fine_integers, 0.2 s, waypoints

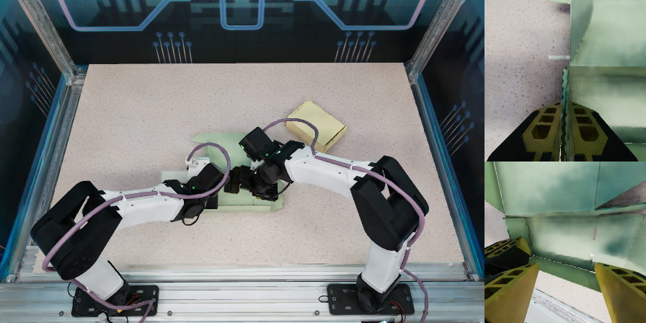R 265 -6 54, 8 41 -91, -1 -91 -41, 76. L 281 113 29, 57 0 -82, 0 -100 -1, 6. Camera -163 7 951, 50 -1 -86, -1 -100 0
26474,-585,5388,-27195,429,-1030,7608,28095,11316,2906,-29939,99,-9357,635

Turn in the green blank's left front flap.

26426,-629,5280,-27188,390,-1013,7508,28093,11313,2934,-29872,201,-9268,432
